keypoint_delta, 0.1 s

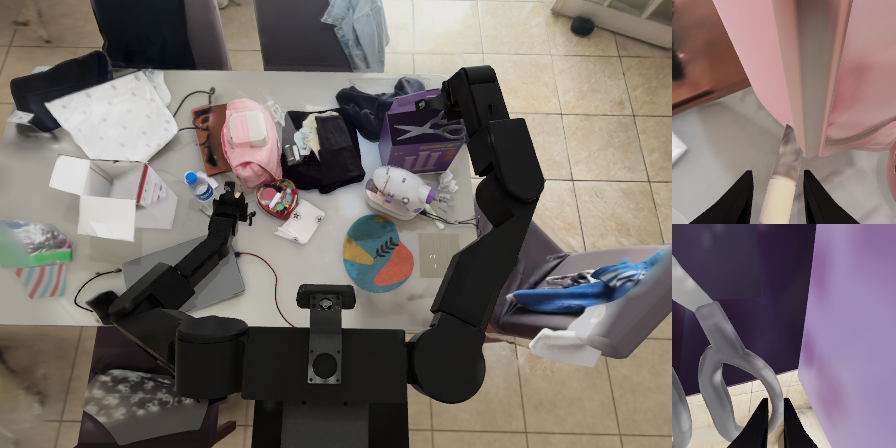R 321 923 651, 15 92 35, -14 -33 93, 9. L -313 1155 491, 3 55 83, 99 11 -11, 29. Camera 1172, 0 95 32, 100 0 0

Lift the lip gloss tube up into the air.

R499488507501495515503500497 L500500500504501499495500500
